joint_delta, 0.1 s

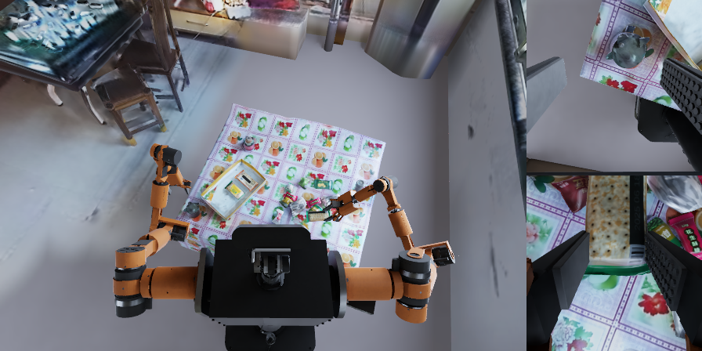R joints 128 -55 -115 -85 73 98 -67, 390 -262 100, -2 49 -87, 100 4 0, 42. L joints -120 -87 103 -109 -13 138 -21, 453 408 209, -2 1 -100, 1 -100 -1, 72. Camera -143 2 1418, 49 2 -87, 1 -100 -2

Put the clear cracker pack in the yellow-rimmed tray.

R506504509483508514517497
